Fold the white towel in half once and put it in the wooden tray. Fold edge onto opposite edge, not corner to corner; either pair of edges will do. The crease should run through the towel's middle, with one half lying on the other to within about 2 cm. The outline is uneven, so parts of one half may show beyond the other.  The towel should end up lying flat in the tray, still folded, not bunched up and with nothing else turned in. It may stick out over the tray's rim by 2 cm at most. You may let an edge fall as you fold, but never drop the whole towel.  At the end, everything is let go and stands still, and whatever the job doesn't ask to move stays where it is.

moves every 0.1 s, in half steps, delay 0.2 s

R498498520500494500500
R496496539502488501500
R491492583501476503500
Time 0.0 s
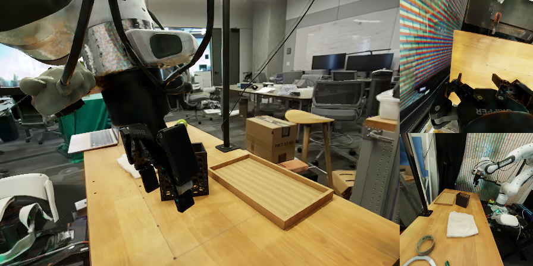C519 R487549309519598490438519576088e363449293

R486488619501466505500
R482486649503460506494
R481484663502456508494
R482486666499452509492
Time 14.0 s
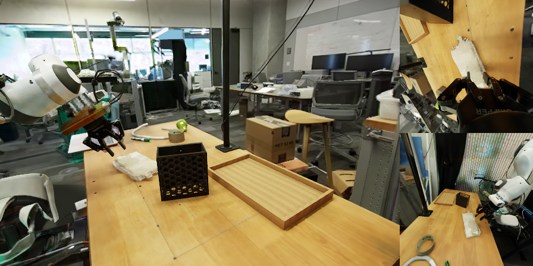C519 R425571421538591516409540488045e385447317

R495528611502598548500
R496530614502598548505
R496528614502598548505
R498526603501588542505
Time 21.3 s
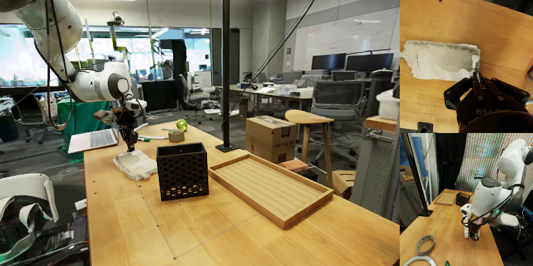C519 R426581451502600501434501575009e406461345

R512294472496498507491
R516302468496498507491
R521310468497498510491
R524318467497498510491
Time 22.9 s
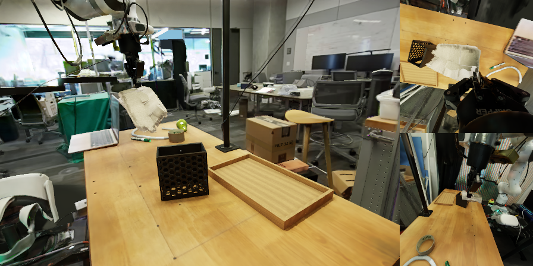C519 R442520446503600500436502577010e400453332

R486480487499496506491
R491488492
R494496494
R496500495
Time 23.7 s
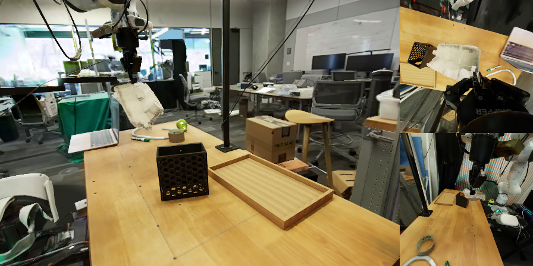C519 R440516445499600500434499575010e400452332

R499502497
R499502497
R499504497
hold
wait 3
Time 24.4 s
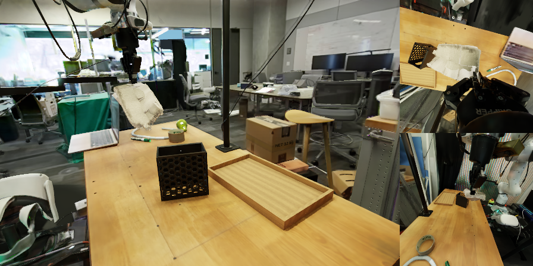C519 R439516444499600499434500575010e400452331

hold
R502500504
R523500497
R542500492
R588498477501504498491
R624498466
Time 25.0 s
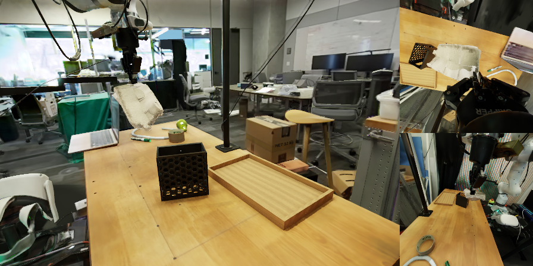C519 R440517443499600499435500576010e400452331

R654496458501504498491
R669494457501504498491
R672496464502504501491
R670498470500504500491
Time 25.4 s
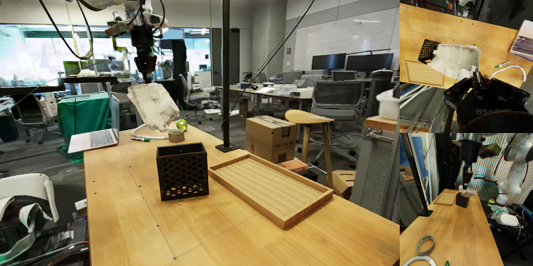C519 R461516435500600500438500579010e404453330

R669502472499504502491
R669502472
R672508468496502502491
R674512468496504502491
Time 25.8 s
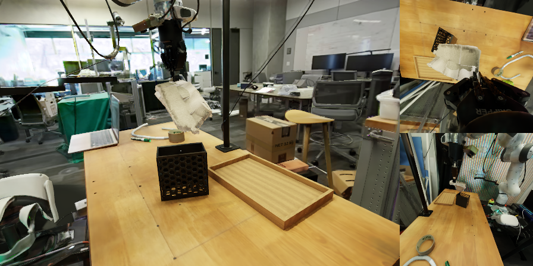C519 R486515427501600502441499581010e412456331

R671536466495504501491
R666558465495502501491
R651590468
R637614469494498499491
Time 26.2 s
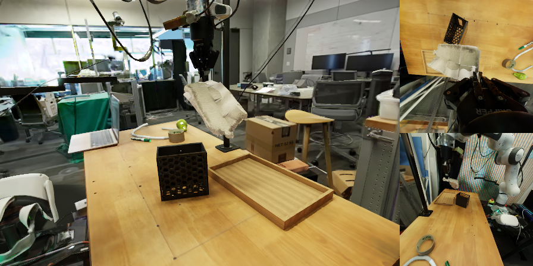C519 R510518419500600502445498583010e424463334

R617636471494498499491
R607646475496496495491
R590654481496496495491
R576658484496496495491
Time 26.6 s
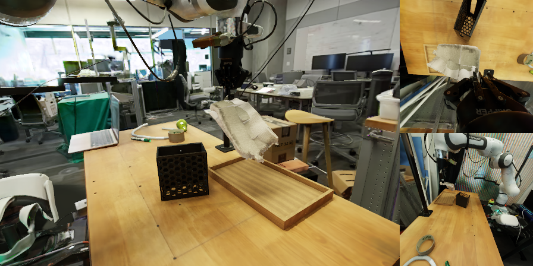C519 R525533413497600502446497584010e434471336

R551652495494494494491
R535642504494494494491
R515634514494494494491
R506628517494494494491
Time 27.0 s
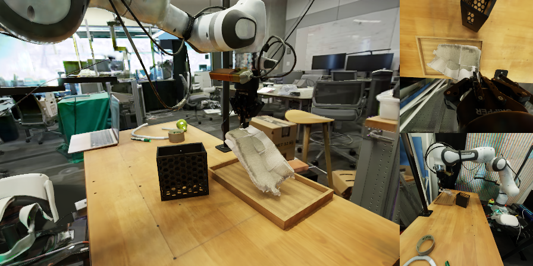C519 R535558410497600502446496584010e441479337

R501616519494494494491
R499604518492494493491
R500586516493496491491
R504570514493496491491
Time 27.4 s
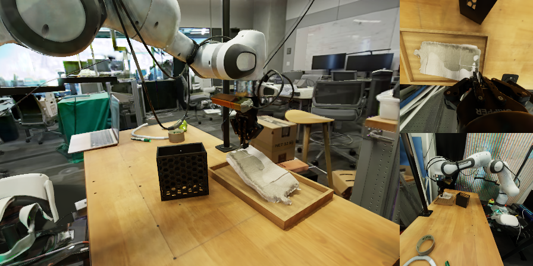C519 R535573412496600503446496584010e443483339

R506554510492498493491
R508542507492498493491
R509530505492498493491
R510524503492498493491
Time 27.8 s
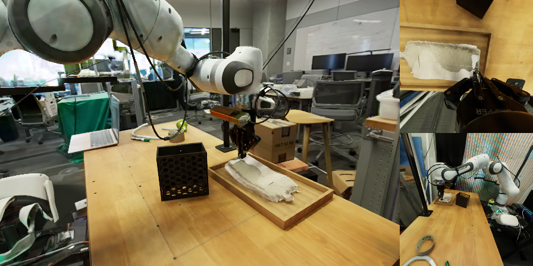C519 R534582413496600503445496583010e444485340

R510520503492498493491
R510518503493498491491
R510518503493498491491
R510518503492498493491
R507518504494498494491
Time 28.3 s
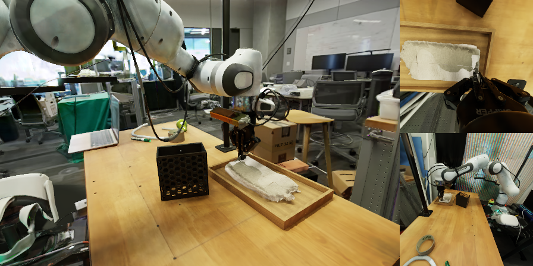C519 R534583413497600503445496583009e444486340

R507512504496500495491
R507506504
R506500501
R504498500
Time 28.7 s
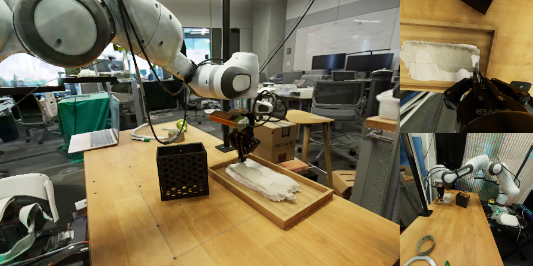C519 R534586414500600500444500583009e444487342

R504498500
hold
hold
hold
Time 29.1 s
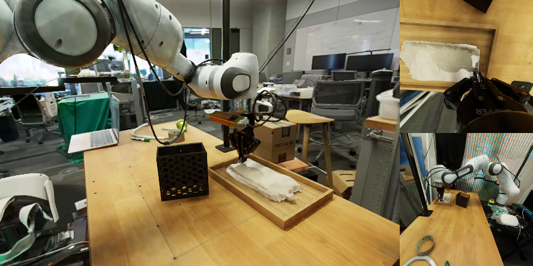C519 R535586414500600500444500583009e444487342

R499500502499500502517
R499500502499500502517
R497500501499500502517
R496500500499500502508
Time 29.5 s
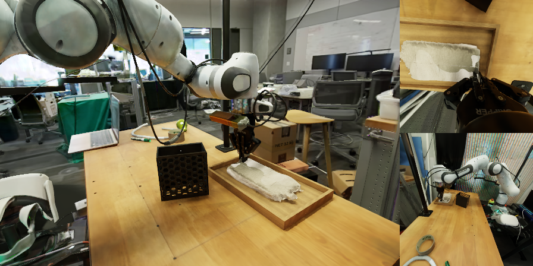C519 R535586414500600500444500583019e444487342

R494500499
R494498499
R494498499
R495498497
R497498498
hold
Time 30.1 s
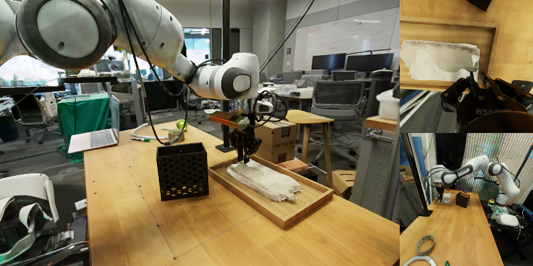C519 R535586414500600500444500583027e444488342

hold
R498484499
R498470499
R498430499500500500514
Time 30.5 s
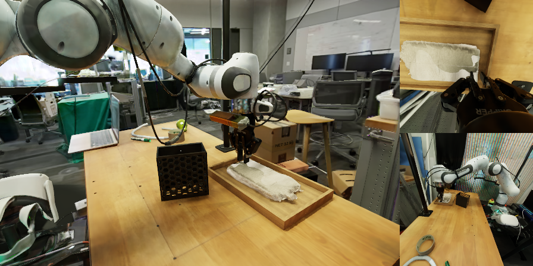C519 R535586414500600499444500583027e444487342

R497396501500500500514
R494376499502500501525
R492374498502500501516
R491400499502498501520
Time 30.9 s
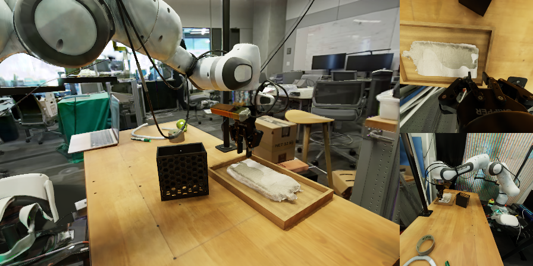C519 R536577414500600499444501583040e443486342

R491428499502498501511
R492464502
R492486502
R492498502
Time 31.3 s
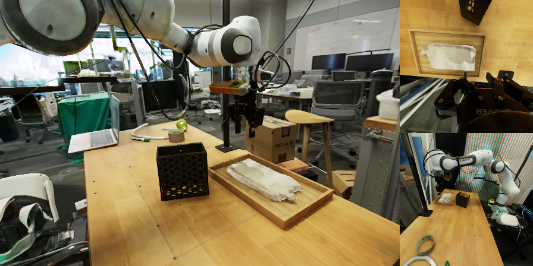C519 R536562414501600499445501583061e441482341

R492498502
R495498501
R495498501
R495498501
R495498501
R495498501
R496498500
R496498500
R496498500
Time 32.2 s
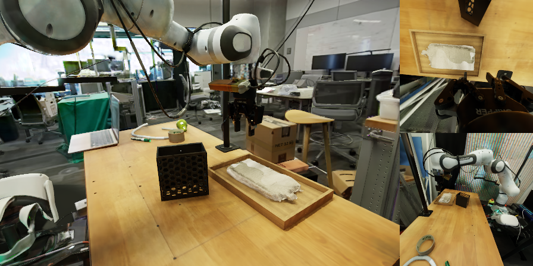C519 R535561414500600499444501583061e441482341

R497498498
R498500496
R498500496
R499502495
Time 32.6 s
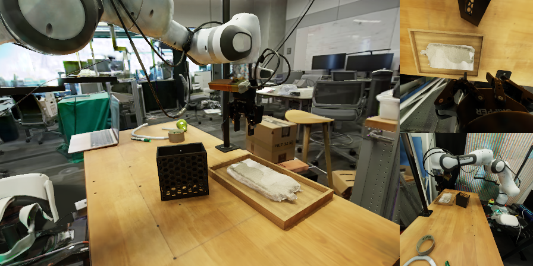C519 R535560415500600500444500583061e441482341

R500502496
hold
hold
hold
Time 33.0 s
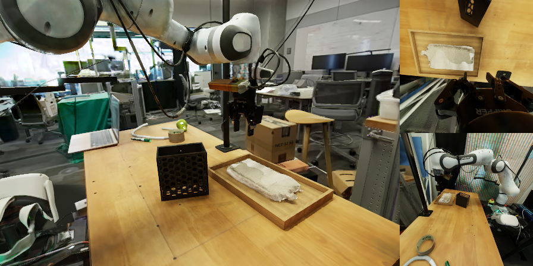C519 R535560414500600499444500583061e441482341

hold
hold
hold
hold
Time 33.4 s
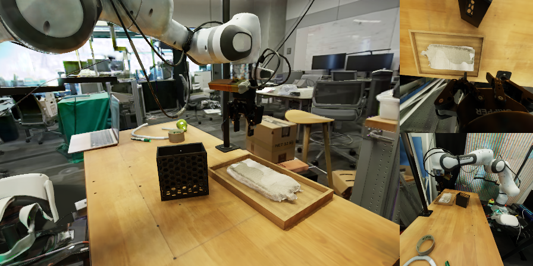C519 R535561414499600499444500583061e441481340

hold
hold
hold
hold
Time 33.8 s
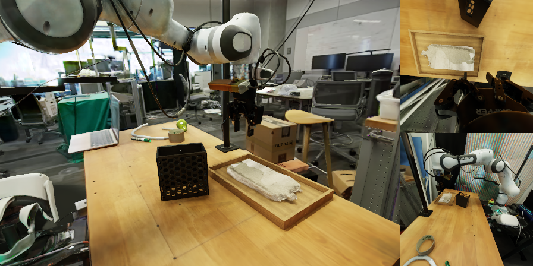C519 R535561414499600499444500583061e441481340

hold
hold
hold
hold
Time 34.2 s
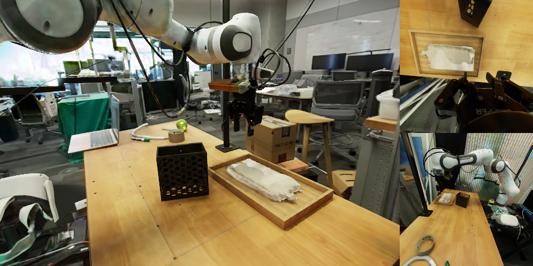C519 R535561414499600499444500583061e441481340

done
